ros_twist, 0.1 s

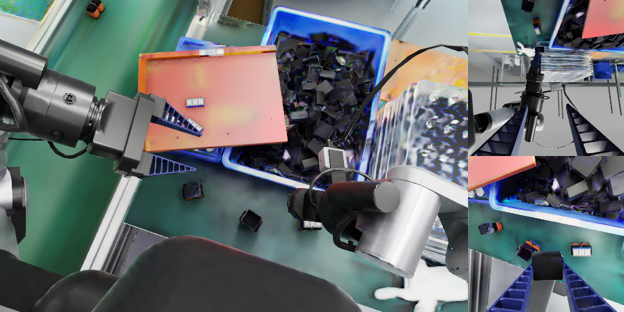R 292 -106 183, 20 31 -93, 22 -94 -26, 41. L 282 103 365, 14 -81 -57, 99 17 0, 57. Camera 143 -10 835, 30 10 -95, 30 -95 0

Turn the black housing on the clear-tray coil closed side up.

right_twist: {linear: {x: -0.040, y: -0.184, z: -0.125}, angular: {x: -0.76, y: -0.20, z: 0.19}}
right_gripper: {position: 0.029}
left_twist: {linear: {x: 0.000, y: 0.000, z: 0.000}, angular: {x: 0.00, y: 0.00, z: 0.00}}
left_gripper: {position: 0.057}
